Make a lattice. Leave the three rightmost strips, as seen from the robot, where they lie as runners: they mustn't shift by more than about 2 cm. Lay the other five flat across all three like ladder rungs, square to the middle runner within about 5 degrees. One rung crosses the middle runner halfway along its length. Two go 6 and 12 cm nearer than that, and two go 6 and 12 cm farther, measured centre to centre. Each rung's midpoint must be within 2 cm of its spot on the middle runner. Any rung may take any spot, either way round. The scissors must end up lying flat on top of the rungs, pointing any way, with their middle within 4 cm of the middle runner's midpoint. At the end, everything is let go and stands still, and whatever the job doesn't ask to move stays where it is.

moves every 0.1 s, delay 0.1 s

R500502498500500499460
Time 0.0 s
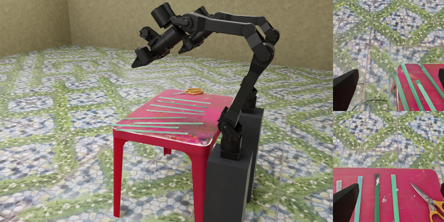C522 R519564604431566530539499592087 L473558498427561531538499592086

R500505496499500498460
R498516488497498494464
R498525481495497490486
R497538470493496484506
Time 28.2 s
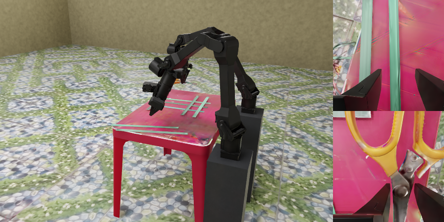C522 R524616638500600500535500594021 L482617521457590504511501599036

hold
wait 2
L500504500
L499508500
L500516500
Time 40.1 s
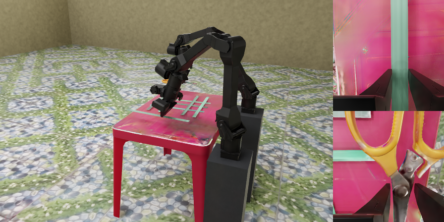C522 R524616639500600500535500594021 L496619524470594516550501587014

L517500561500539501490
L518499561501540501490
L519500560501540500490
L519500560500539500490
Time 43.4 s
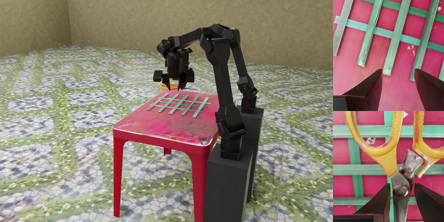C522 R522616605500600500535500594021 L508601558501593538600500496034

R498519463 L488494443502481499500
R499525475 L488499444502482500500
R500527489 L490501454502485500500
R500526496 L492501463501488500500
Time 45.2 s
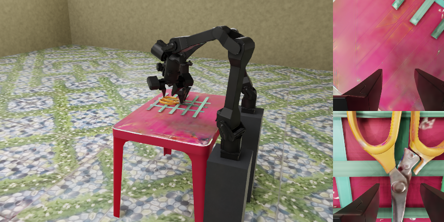C522 R521628591500600500535500594042 L501598527487591540595500531034

R499467501501500503540
R500463501502500506540
R500459502504500509530
R501458503504500511509
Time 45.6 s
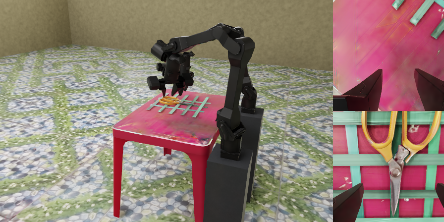C522 R521614591495600502535500594082 L501598527487591540595500531034

R501459503504500512500
R501460504505500513500
R500465503504500511500
R501470503503500509500
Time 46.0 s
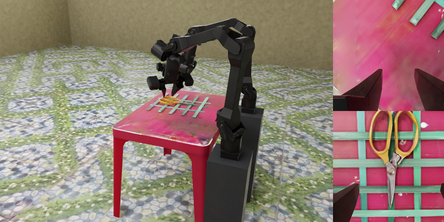C522 R521599592478597508535500594086 L501598527487591540595500531034

R500479502502500505500
R500485501501500503500
R500493499
R500498500
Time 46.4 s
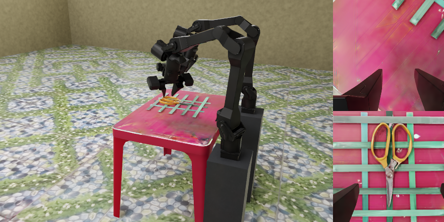C522 R521591593472595510535501594086 L501598527487591540595500531034

hold
hold
hold
hold
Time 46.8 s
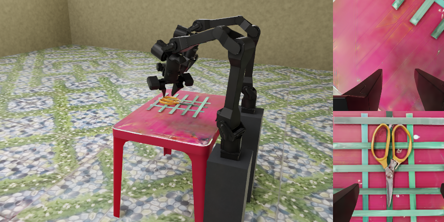C522 R521591593471595510535501594086 L501598527487591540595500531034

hold
hold
hold
hold
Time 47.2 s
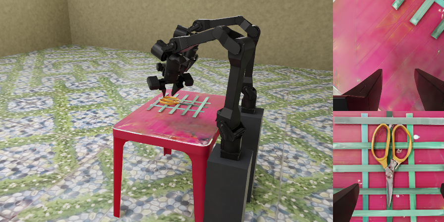C522 R521591593471595510535501594086 L501598527487591540595500531034

hold
hold
hold
hold
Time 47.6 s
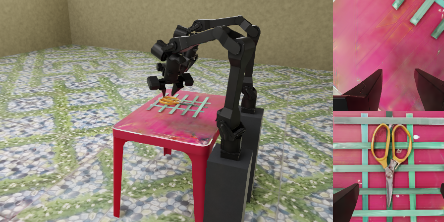C522 R521591593471595510535501594086 L501598527487591540595500531034

done
